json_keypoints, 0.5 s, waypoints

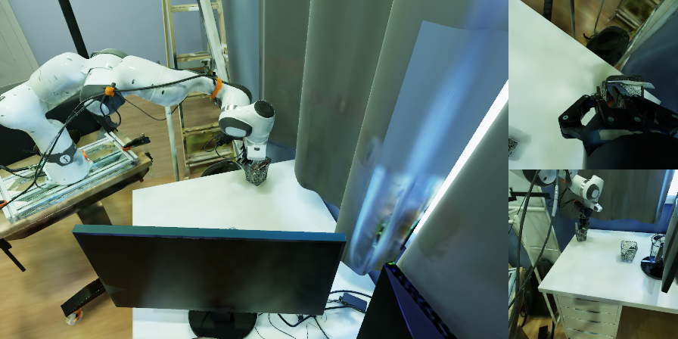R 474 535 118, -34 8 -94, -11 99 12, 33. Camera 1191 -101 938, -54 51 -66, 69 73 0
{"arm": {"points": [515.1, 526.3, 230.1, 477.0, 509.5, 114.6, 471.1, 561.3, 120.9]}}

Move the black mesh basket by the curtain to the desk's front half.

{"arm": {"points": [508.7, 526.4, 210.5, 473.6, 511.0, 93.8, 466.3, 563.1, 101.2]}}
